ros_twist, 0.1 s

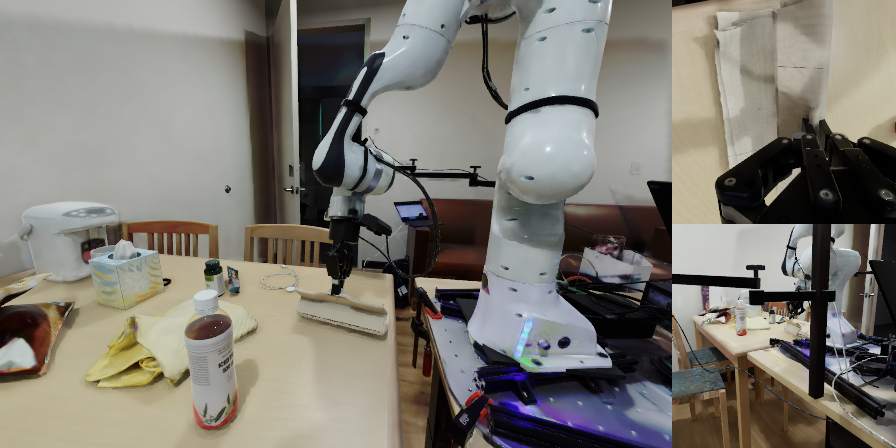R 352 -51 97, 6 37 -93, 28 88 37, 9. Camera 272 508 390, 15 -96 -23, -99 -15 1

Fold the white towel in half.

twist: {linear: {x: -0.026, y: -0.098, z: -0.113}, angular: {x: 0.66, y: -0.16, z: -0.03}}
gripper: {position: 0.000}
